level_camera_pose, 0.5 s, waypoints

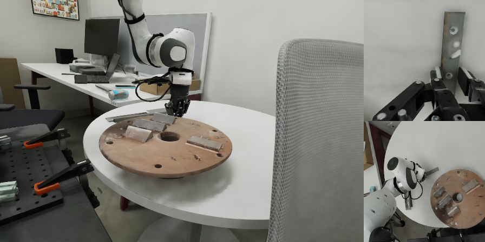R 4 285 768, 0 100 1, 64 0 77, 24. Camera 298, 3 34 94, 100 -9 0
R501571442500600501564500577024

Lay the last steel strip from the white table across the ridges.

R499540436500600500551500586000
